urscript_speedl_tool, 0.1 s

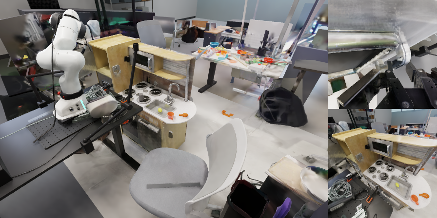R -790 566 1453, 24 63 -74, -59 -52 -63, 31. Camera 903, 0 60 80, 100 -1 0

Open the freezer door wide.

speedl(in_tool([-0.005, 0.007, 0.003, -0.04, -0.01, -0.02]), a=5)
rq_move(105)
